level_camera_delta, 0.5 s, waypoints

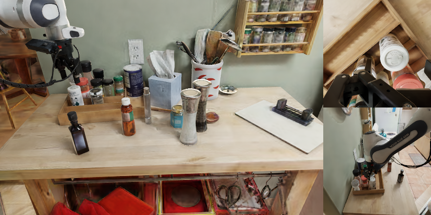R -378 341 820, 0 100 0, -83 0 56, 80. Camera 494, -1 50 86, 100 3 0

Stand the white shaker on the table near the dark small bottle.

R501505504500501499501
